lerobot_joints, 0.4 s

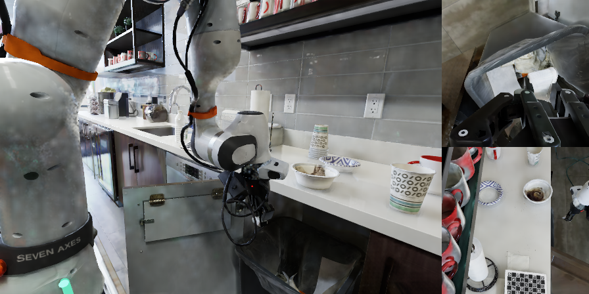R joints -9 23 3 -145 1 182 17, 501 -49 -96, 23 -1 -97, 40 91 8, 24. Camera -3 -422 269, 64 73 -21, 76 -65 3
{"j1.pos": -9.3, "j2.pos": 23.5, "j3.pos": 3.3, "j4.pos": -145.1, "j5.pos": 0.7, "j6.pos": 182.4, "j7.pos": 16.6, "grip.pos": 27}

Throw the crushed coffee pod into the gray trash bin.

{"j1.pos": -7.4, "j2.pos": 36.7, "j3.pos": 1.9, "j4.pos": -140.1, "j5.pos": 0.9, "j6.pos": 194.6, "j7.pos": 16.9, "grip.pos": 0}
